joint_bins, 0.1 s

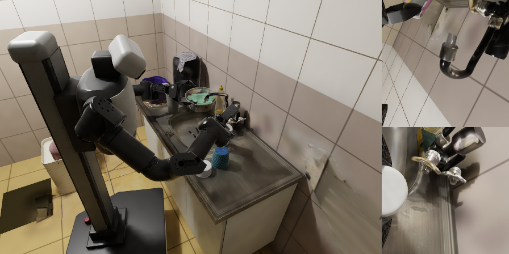R joints -56 -22 59 -87 -90 41 -28, 566 100 146, 50 59 -63, 50 -80 -34, 61. L joints 33 34 28 -114 164 38 14, 416 301 264, 85 -52 5, 19 39 90, 92. Camera 228 -883 936, 11 79 -60, 99 -13 0

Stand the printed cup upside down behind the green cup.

126 128 130 131 141 133 128 58 128 128 128 128 128 128 128 254
